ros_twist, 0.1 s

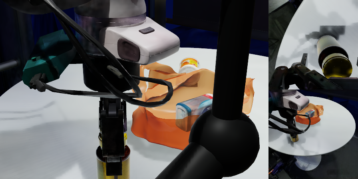R 358 -105 71, 0 -1 -100, 52 86 0, 88. Camera 111 -525 385, 51 76 -39, 83 -56 0

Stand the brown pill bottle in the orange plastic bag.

twist: {linear: {x: 0.018, y: -0.008, z: -0.008}, angular: {x: -0.03, y: 0.01, z: -0.02}}
gripper: {position: 0.088}
